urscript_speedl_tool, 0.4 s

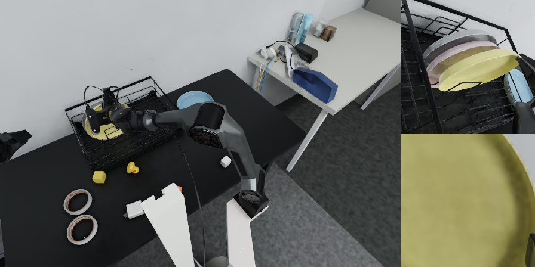R -339 572 579, -58 40 71, -11 -90 42, 1. L -476 478 358, 24 39 89, 72 -69 11, 23. Camera 802, 0 79 61, 100 0 0

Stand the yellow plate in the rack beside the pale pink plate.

speedl(in_tool([-0.004, -0.027, 0.012, 0.01, 0.01, -0.02]), a=5) # right
rq_move(255) # right
speedl(in_tool([0.000, 0.000, 0.000, 0.00, 0.00, 0.00]), a=5) # left
rq_move(192) # left
